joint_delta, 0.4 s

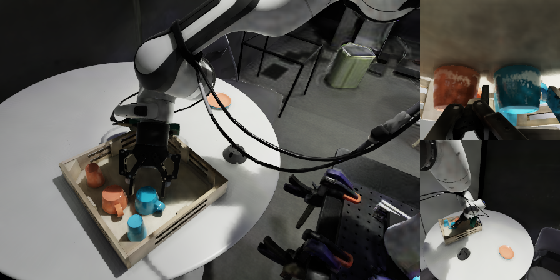R joints -27 56 37 -95 11 123 -124, 578 182 32, -33 61 -72, -88 -47 0, 65. Camera 323 442 542, 30 -67 -68, -87 -48 10

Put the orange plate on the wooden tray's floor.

R496487501491503500503501
